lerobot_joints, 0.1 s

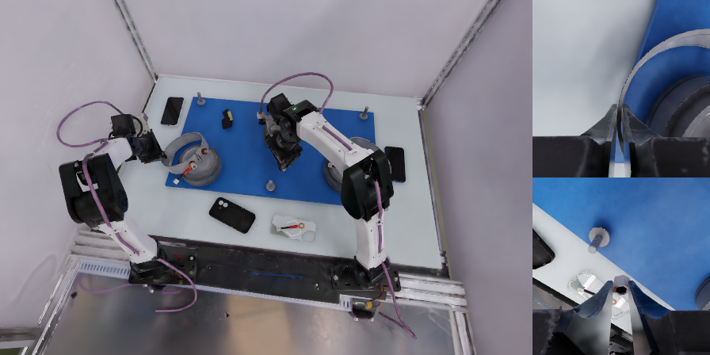R joints 33 117 105 -65 -8 0, 326 -54 128, 11 23 -97, 58 -81 -13, 17. L joints 16 103 63 -18 16 -6, 396 374 55, 57 -12 -81, 23 -93 30, 5. Camera -149 -25 937, 47 3 -88, 3 -100 -1
{"right_j1.pos": 33.2, "right_j2.pos": 117.0, "right_j3.pos": 105.1, "right_j4.pos": -65.4, "right_j5.pos": -7.8, "right_j6.pos": 0.2, "right_grip.pos": 19, "left_j1.pos": 16.3, "left_j2.pos": 103.4, "left_j3.pos": 62.8, "left_j4.pos": -18.1, "left_j5.pos": 15.7, "left_j6.pos": -6.2, "left_grip.pos": 6}

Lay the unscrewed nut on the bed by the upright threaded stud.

{"right_j1.pos": 30.0, "right_j2.pos": 118.7, "right_j3.pos": 103.5, "right_j4.pos": -64.9, "right_j5.pos": -9.3, "right_j6.pos": 38.4, "right_grip.pos": 0, "left_j1.pos": 16.3, "left_j2.pos": 103.4, "left_j3.pos": 62.8, "left_j4.pos": -18.1, "left_j5.pos": 15.7, "left_j6.pos": -6.2, "left_grip.pos": 0}
